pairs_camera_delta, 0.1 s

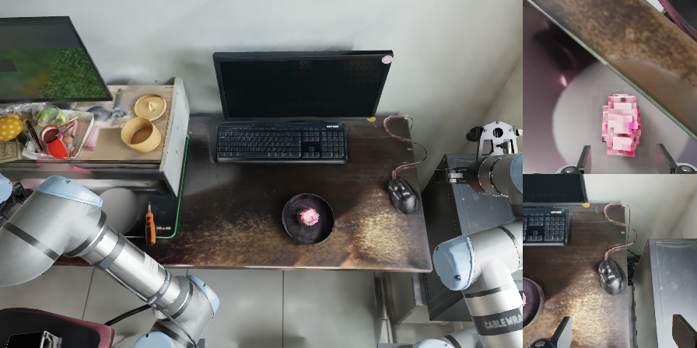R 445 3 964, 6 1 100, 100 -1 -6, 88. L -779 118 1377, 5 50 86, -78 56 -27, 60. Camera 1292, -5 -50 -87

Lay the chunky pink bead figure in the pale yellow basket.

L: position x=+7 y=+15 z=+8 rotation rx=+0.1 ry=+1.2 rz=+2.1 grip=-1
